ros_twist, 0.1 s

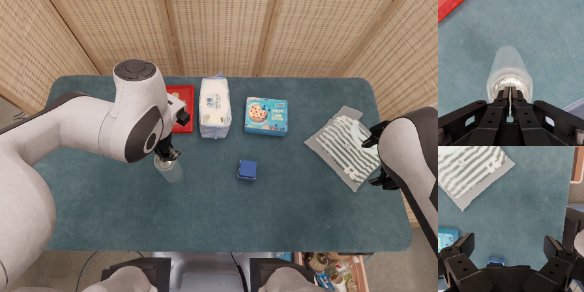R 329 -395 312, -1 2 -100, -100 3 1, 85. L 377 133 204, -15 4 -99, -56 -83 5, 2. Camera 159 -19 856, 36 -1 -93, 1 -100 2

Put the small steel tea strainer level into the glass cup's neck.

right_twist: {linear: {x: 0.000, y: 0.000, z: 0.000}, angular: {x: 0.00, y: 0.00, z: 0.00}}
right_gripper: {position: 0.085}
left_twist: {linear: {x: -0.003, y: -0.002, z: -0.004}, angular: {x: -0.01, y: -0.06, z: 0.00}}
left_gripper: {position: 0.000}
